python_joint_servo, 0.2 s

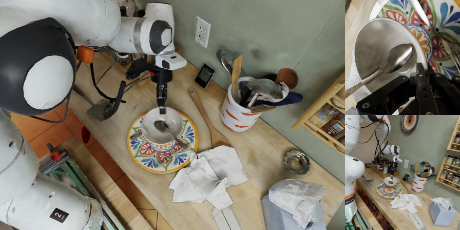R joints 25 11 -7 -125 -15 108 70, 423 65 105, -35 -40 -85, 61 59 -53, 7. Camera 157 -259 824, 34 35 -87, 73 -69 1
arm.servo_j([0.431, 0.187, -0.128, -2.180, -0.269, 1.890, 1.224])
arm.gripper.move(0.007)

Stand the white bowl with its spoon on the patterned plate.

arm.servo_j([0.398, 0.210, -0.142, -2.183, -0.221, 1.918, 1.207])
arm.gripper.move(0.000)
